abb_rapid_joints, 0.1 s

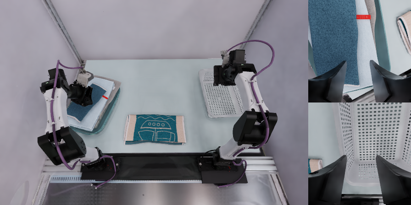R joints -6 93 88 -52 -3 -5, 384 -336 206, 55 0 -83, 1 -100 0, 56. L joints 22 81 77 -65 27 48, 290 369 203, 48 -30 -82, -51 -86 1, 46. Camera -172 10 943, 51 1 -86, 0 -100 -2
T_ROB_R: MoveAbsJ [-5.9,93.0,88.3,-52.4,-3.0,-5.0], vmax, fine, tool0;
T_ROB_R: g_MoveTo 56.2;
T_ROB_L: MoveAbsJ [22.0,81.1,77.2,-64.6,26.8,47.6], vmax, fine, tool0;
T_ROB_L: g_MoveTo 45.7;

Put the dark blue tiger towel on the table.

T_ROB_L: MoveAbsJ [21.0,79.4,69.1,-56.2,25.1,47.7], vmax, fine, tool0;
T_ROB_L: g_MoveTo 45.5;
